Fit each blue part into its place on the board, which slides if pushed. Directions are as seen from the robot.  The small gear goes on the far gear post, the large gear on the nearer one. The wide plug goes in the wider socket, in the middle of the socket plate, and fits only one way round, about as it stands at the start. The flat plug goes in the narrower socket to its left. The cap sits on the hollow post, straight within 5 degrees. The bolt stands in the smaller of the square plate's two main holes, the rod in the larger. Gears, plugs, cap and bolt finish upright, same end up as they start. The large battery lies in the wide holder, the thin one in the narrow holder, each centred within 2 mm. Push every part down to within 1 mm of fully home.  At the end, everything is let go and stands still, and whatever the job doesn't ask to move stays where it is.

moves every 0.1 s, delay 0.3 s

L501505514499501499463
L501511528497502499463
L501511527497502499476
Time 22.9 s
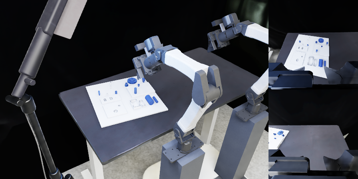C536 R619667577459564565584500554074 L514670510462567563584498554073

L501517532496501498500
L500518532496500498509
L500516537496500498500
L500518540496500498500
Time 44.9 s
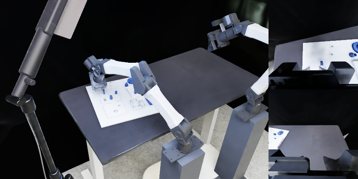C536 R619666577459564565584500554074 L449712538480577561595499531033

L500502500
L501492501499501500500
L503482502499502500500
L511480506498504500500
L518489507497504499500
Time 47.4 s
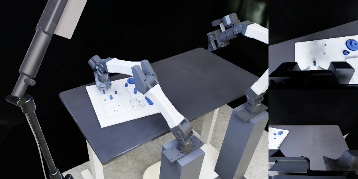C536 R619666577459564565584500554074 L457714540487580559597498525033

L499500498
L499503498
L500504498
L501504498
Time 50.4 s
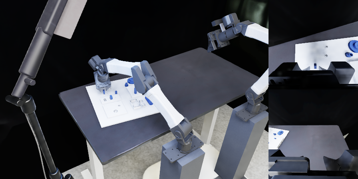C536 R619666577459564565584500554074 L455716542485579559597499526033

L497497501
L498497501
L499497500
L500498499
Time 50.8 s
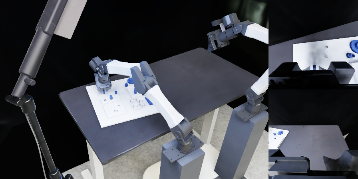C536 R619666577459564565584500554074 L455718544485579559596499526033

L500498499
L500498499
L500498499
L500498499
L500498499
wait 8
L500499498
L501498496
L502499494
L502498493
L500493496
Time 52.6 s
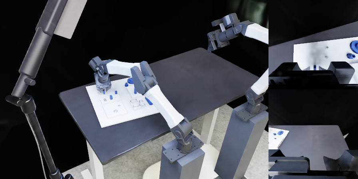C536 R619666577459564565584500554074 L455718543485579559596499526033

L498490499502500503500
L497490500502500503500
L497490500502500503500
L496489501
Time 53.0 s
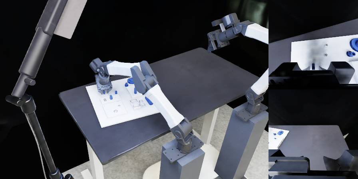C536 R619666577459564565584500554074 L457720542486580558596498526033

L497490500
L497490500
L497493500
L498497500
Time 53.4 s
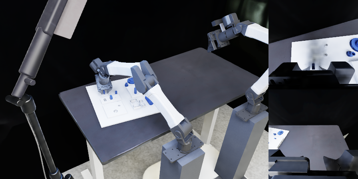C536 R619666577459564565584500554074 L457719542485580559596499526033

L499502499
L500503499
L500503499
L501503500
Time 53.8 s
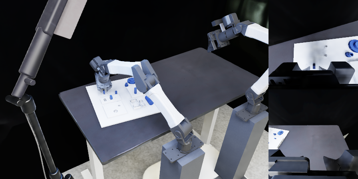C536 R619666577459564565584500554074 L456717542484579559596500526033

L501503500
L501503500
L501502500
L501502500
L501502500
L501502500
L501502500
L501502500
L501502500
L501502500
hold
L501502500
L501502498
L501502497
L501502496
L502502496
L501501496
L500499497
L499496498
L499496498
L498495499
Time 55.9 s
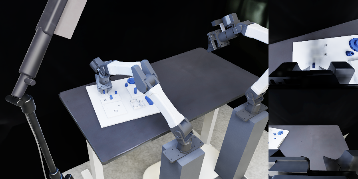C536 R619666577459564565584500554074 L457719541485580559597499526033

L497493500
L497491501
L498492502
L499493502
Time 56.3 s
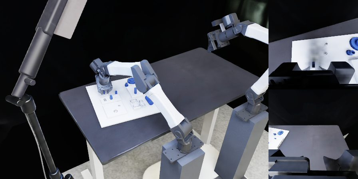C536 R619666577459564565584500554074 L457720540485580558596499526033

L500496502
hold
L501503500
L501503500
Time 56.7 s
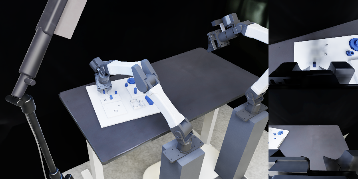C536 R619666577459564565584500554074 L456717541484579559596500526033

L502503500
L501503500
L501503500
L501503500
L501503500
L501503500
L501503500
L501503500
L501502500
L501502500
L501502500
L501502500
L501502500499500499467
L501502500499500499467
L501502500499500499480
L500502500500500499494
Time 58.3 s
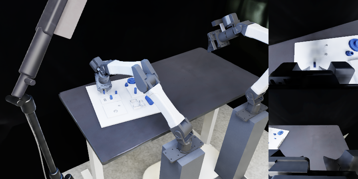C536 R619666577459564565584500554074 L456717541484579559596500526020

L500502500500500499494
L500503500500500499494
L500491501
L500480500
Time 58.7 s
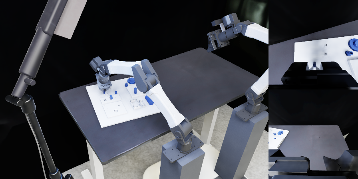C536 R619666577459564565584500554074 L456717541484579559596500526006

L500465499
L502456497499499497494
L505467481499497492494
L510483464497495485494
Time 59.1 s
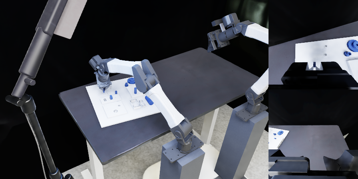C536 R619666577459564565584500554074 L455711542484578560597500526006

L515503454495495481494
L514511453495493481494
L513512463498494484494
L515509472499495487494
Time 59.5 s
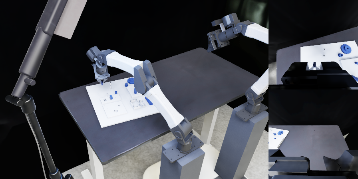C536 R619666577459564565584500554074 L454702536487579560596494528006

L510497484502497492494
L507492494503498496494
L504489499504498498494
L503493499503497498494
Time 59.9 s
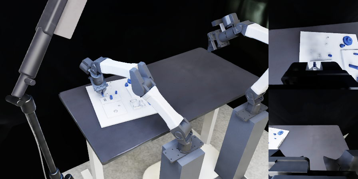C536 R619666577459564565584500554074 L457712524498584554591480535006

L502495499503497498494
L501495500503497499494
L499496500503497499494
L498498500502497500494
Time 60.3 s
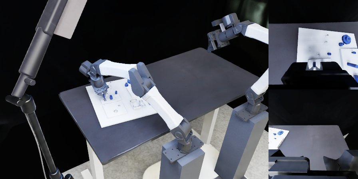C536 R619666577459564565584500554074 L458713524501583555590475536006

L497499500502498501494
L497500500502498501494
L498499500
L498497500502498501494
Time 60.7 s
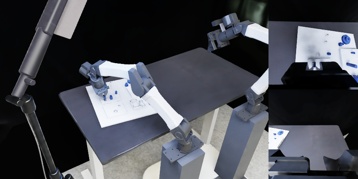C536 R619666577459564565584500554074 L459714524502583556589474536006

L497497500
L498497500
L498497500
L498497500
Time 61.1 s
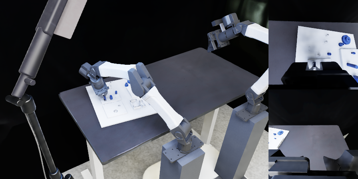C536 R619666577459564565584500554074 L459714524502582556589473536006

L498497500
L498497500
L498497499
L498497499
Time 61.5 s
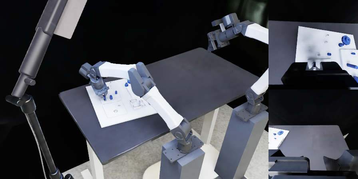C536 R619666577459564565584500554074 L459714524502582557589472537006

L499497499
L499497499
L499497499
L499497499
L499497499
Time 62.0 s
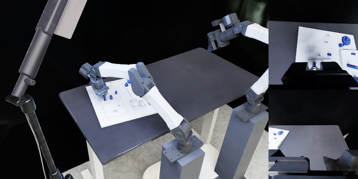C536 R619666577459564565584500554074 L459714524501582557589473537006

L499497499
L500497500
L500498500
L500498500
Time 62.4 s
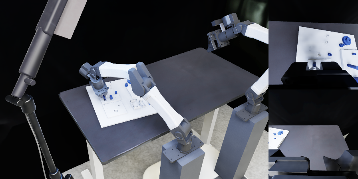C536 R619666577459564565584500554074 L458714524500582557589473538006

L500498500
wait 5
L502500501
L504502502
L504504501
L503507501
L501509502
L501509503
L501509503
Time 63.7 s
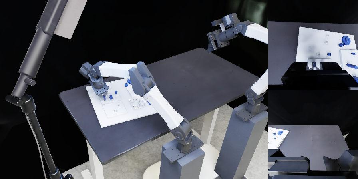C536 R619666577459564565584500554074 L459713523500582557589474538006

L502509503
L501508503
L501508502
L501507501
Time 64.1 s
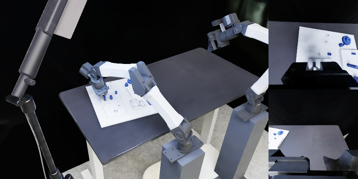C536 R619666577459564565584500554074 L459714524500582557589474538006

L501506501
L501505501
L501505500
L501505499
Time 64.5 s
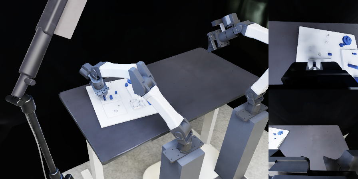C536 R619666577459564565584500554074 L458715524499582557589474538006

L501505499
L502504499
L496503499500500501494
L490502499500500504494
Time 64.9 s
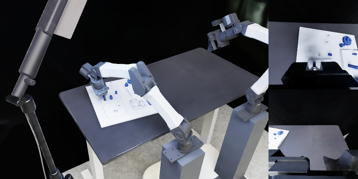C536 R619666577459564565584500554074 L458715524499582558589474538006

L486501500500500505494
L484500501500500507494
L483500500500500507494
L483499500501500507494
L486500500500500505494
L489500499500500504494
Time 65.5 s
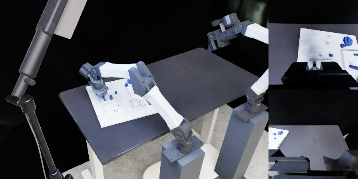C536 R619666577459564565584500554074 L456714525496581558590477538006

L496500502500501506494
L501500505501502508494
L503499504500502512494
L501498503499501515494
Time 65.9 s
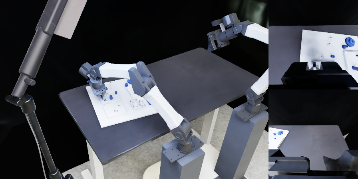C536 R619666577459564565584500554074 L454715525493580560590480538006

L503500502498501516494
L503501502498501515494
L505505500497501512494
L507508499496501508494
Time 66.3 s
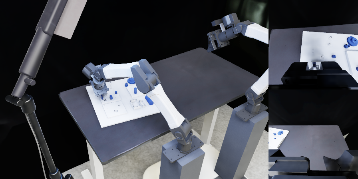C536 R619666577459564565584500554074 L455715525485578561592489537006

L509512497495501503494
L511515496494501499494
L512517494494501496494
L513519493493501495494
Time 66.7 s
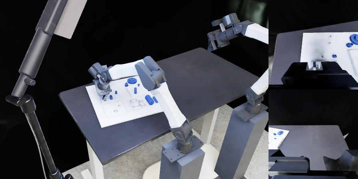C536 R619666577459564565584500554074 L456715525476576560593500537006

L514522492493501494494
L516524491492501493494
L518526490492501493494
L518527490492501493494
L518527490492501492494
L518527490491501492494
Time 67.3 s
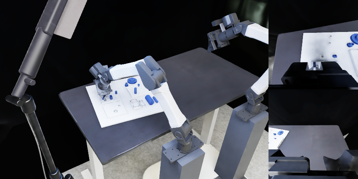C536 R619666577459564565584500554074 L456715525475576560593500537006

L518527490491501492494
L518527490491501492494
L518527490492501491494
L518526490492501492494
L518526490491501492494
L518527490491501492494
L516519492492501493494
L514510493494501494494
L512503494495501495494
L510495495496501496494
L507488496496500497494
L504480497497500498494
L501472500499500500494
L496465503502500503494
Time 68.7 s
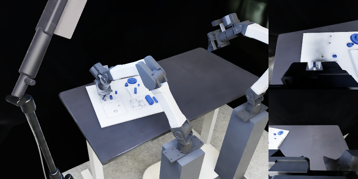C536 R619666577459564565584500554074 L457715524476576560593500537006

L496468503502500499494
L499473501501501494494
L501476501500501489494
L505488500499501485494
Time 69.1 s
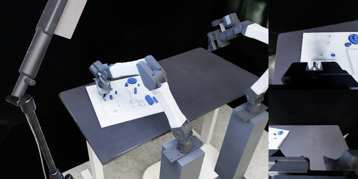C536 R619666577459564565584500554074 L457711524477577559593499537006

L510504495497501480494
L516514491495501477494
L518513491495501476494
L518507493495501477494
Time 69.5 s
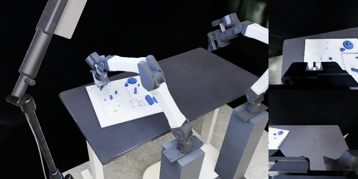C536 R619666577459564565584500554074 L454701527480576562593495537006

L516506494497501482494
L516509494498501487494
L517516493498500490494
L512519496498500492494
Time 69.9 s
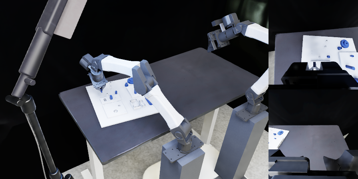C536 R619666577459564565584500554074 L454703526493580559591481537006

L507514498500500495494
L500502502
L499503503
L499502502
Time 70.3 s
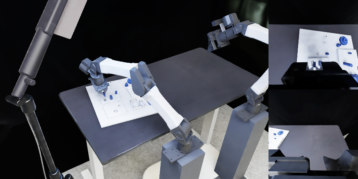C536 R619666577459564565584500554074 L459709524500583556589475538006

L498502503
L498503503
L498501503
L497497503503500502494
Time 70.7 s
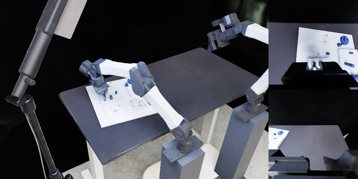C536 R619666577459564565584500554074 L459712523501583555589474538006

L498496503
L497492503
L497491503
L498491502
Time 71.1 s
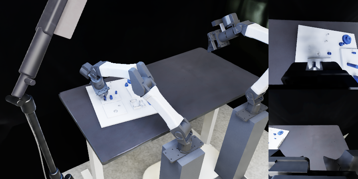C536 R619666577459564565584500554074 L460715523501583556589473538006

L498491502
L499492502
L499492502
L499492502
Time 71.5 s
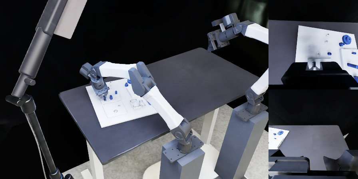C536 R619666577459564565584500554074 L459714524501583556589474537006

L499492501
L499493501
L499495501
L499497500
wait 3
